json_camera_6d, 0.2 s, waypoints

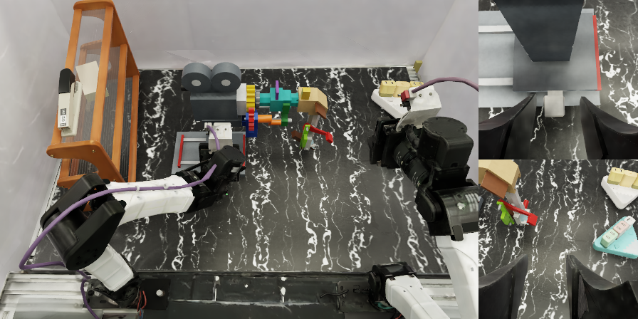R 295 -45 740, -10 -58 81, 99 -12 3, 41. L -46 8 981, 4 -48 88, 100 0 -5, 45. Camera 921, -4 -52 -85
{"right": {"position": [0.295, -0.045, 0.740], "rotation": [-0.082, -0.802, -0.592, 0.992, -0.123, 0.029], "gripper": 0.041}, "left": {"position": [-0.046, 0.008, 0.981], "rotation": [-0.024, -0.876, -0.481, 0.999, 0.000, -0.050], "gripper": 0.045}}

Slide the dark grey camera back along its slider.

{"right": {"position": [0.295, -0.045, 0.740], "rotation": [-0.082, -0.802, -0.592, 0.992, -0.123, 0.029], "gripper": 0.041}, "left": {"position": [-0.048, 0.010, 0.981], "rotation": [-0.018, -0.879, -0.476, 0.999, 0.002, -0.041], "gripper": 0.044}}
